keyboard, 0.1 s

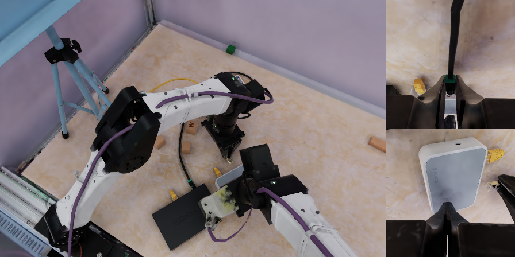R 136 719 224, -22 93 28, -45 -35 82, 0. L 92 736 323, -3 100 -1, 88 3 47, 12. Camera 762, 0 88 48, 100 0 0

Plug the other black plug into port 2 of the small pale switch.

R> f1 L> d1 s2 x12
